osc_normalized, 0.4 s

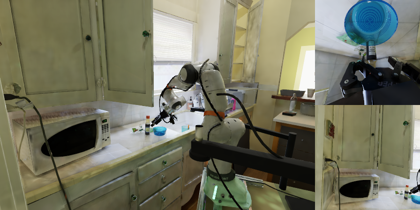R 543 -377 100, 72 28 -64, -35 94 2, 88. Camera 8 795 549, 37 -90 -21, -93 -38 0

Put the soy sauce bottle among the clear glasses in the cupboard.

[0.070, 0.022, -0.047, 0.000, 0.000, 0.000, -1.00]
